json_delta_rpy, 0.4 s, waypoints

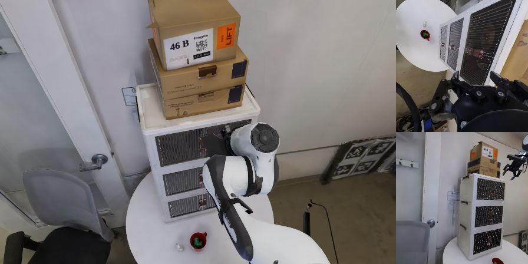R 525 -188 797, 59 -9 -80, 81 6 59, 87. Camera 29 126 1492, 63 -26 -73, -39 -92 0

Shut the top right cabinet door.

{"done": true}
